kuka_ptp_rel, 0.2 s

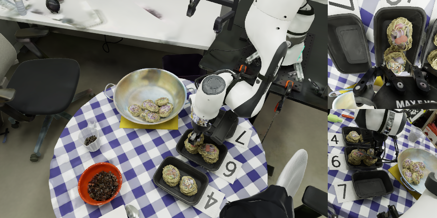R joints -7 45 -10 -117 8 161 73, 534 -182 87, -3 -6 -100, 100 -8 -2, 53. Camera 1042 -60 958, -53 -28 -80, -47 88 0

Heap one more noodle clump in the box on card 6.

PTP_REL {A1 -0.24, A2 0.84, A3 0.19, A4 0.40, A5 0.10, A6 0.46, A7 -0.13}
GRIP(15.8)
